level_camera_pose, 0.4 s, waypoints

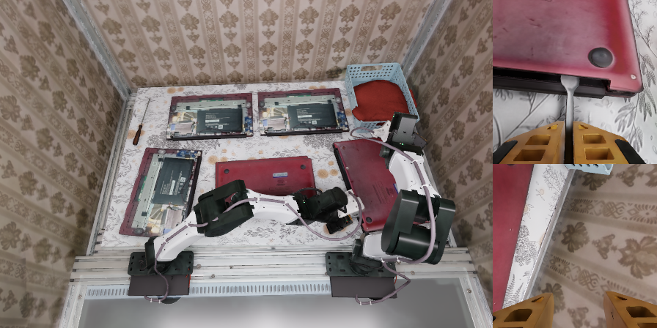R 474 817 499, 65 63 42, 52 -78 36, 32. L 279 955 322, 75 66 9, 22 -11 -97, 5. Camera 976, -5 87 49, 100 5 0
R618704375565563542552422536032 L570739330575566509522489403005

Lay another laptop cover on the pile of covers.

L561738329573567510523489403000
